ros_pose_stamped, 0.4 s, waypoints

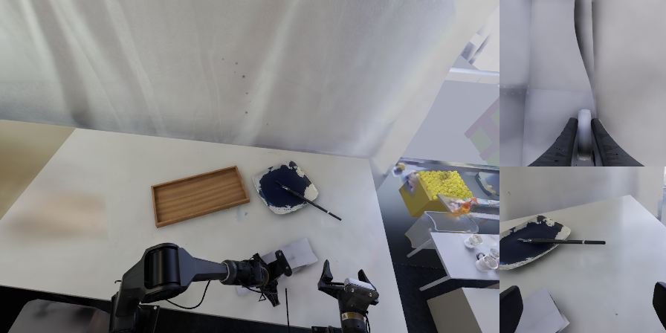R 179 -306 155, 96 -6 -28, -10 -98 -15, 100. L 163 -105 15, 18 -32 -93, -88 -47 -1, 8. Camera -81 -26 922, 63 4 -78, 10 -99 3
right_pose: {position: {x: 0.1794, y: -0.3060, z: 0.1555}, orientation: {x: -0.795, y: 0.086, z: -0.600, w: 0.028}}
right_gripper: {position: 0.0998}
left_pose: {position: {x: 0.1633, y: -0.1049, z: 0.0146}, orientation: {x: 0.840, y: -0.508, z: 0.165, w: 0.091}}
left_gripper: {position: 0.0084}

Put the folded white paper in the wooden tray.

left_pose: {position: {x: 0.1925, y: -0.0836, z: 0.1045}, orientation: {x: 0.833, y: -0.516, z: 0.196, w: 0.046}}
left_gripper: {position: 0.0000}
